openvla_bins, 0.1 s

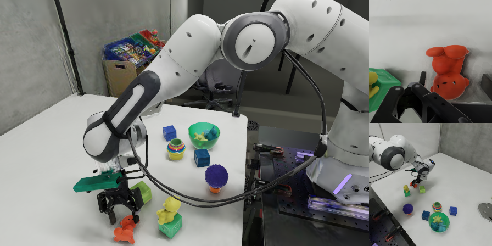R -185 309 649, 22 97 5, -94 19 29, 82. Camera 640, 0 -84 -54

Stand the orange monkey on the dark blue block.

128 128 128 128 128 128 228
